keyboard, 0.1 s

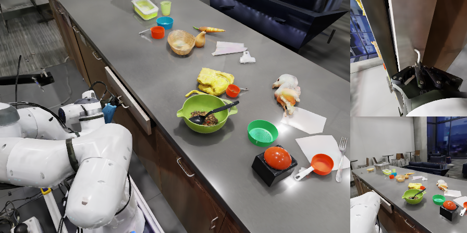R -288 887 943, 53 46 71, -40 88 -26, 8. Camera 787, 0 72 69, 100 0 0

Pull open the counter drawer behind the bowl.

> a12 s8 x8
